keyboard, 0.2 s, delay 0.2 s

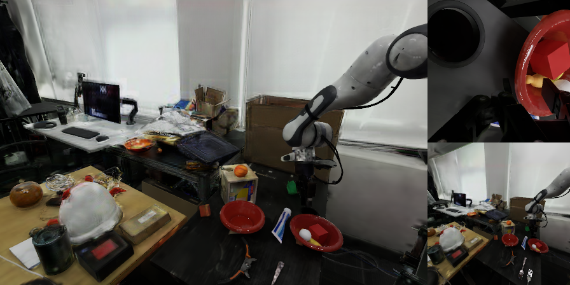R 381 532 690, 1 87 -49, 0 -49 -87, 39. Camera 620, 0 37 93, 100 -1 0

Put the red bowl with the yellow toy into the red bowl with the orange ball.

> a1 f6 s4
